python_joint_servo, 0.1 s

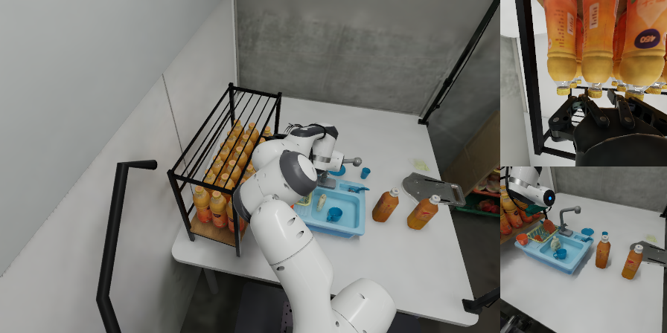R joints 46 62 -54 -103 136 83 -129, 717 242 308, 36 92 -15, -93 36 -1, 51. Camera -149 173 1152, 65 9 -76, 13 -99 0
arm.servo_j([0.805, 1.080, -0.944, -1.790, 2.379, 1.446, -2.253])
arm.gripper.move(0.051)

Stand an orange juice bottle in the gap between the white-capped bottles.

arm.servo_j([0.783, 1.083, -0.927, -1.766, 2.376, 1.454, -2.235])
arm.gripper.move(0.052)
